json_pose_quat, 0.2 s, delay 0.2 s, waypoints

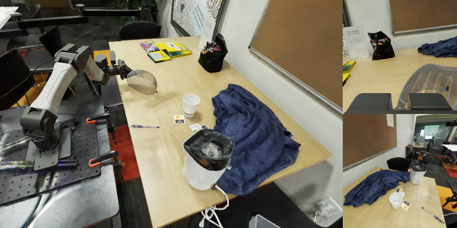R 424 419 80, 99 -12 4, -12 -99 -12, 1. Camera 252 -480 662, 31 62 -72, 92 -38 7
{"arm": {"position": [0.424, 0.419, 0.080], "rotation": [0.001, 0.689, -0.084, 0.720], "gripper": 0.001}}

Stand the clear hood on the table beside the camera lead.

{"arm": {"position": [0.414, 0.415, 0.032], "rotation": [0.019, 0.700, -0.065, 0.710], "gripper": 0.000}}
